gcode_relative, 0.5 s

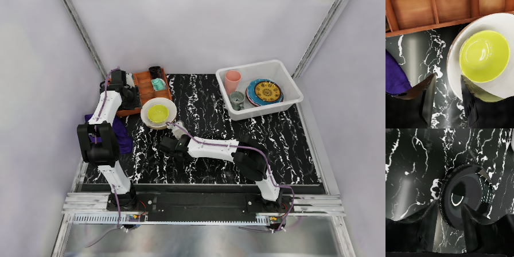R 252 20 82, 73 -18 -66, 26 -82 51, 32. L 430 308 142, 53 -10 -84, 11 -98 19, 32. Camera -186 23 975, 51 1 -86, 1 -100 -1

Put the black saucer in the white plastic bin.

T1 G91 G1 X-2.4 Y3.6 Z-2.3 A0.0 B-0.1 C0.0 S33.1
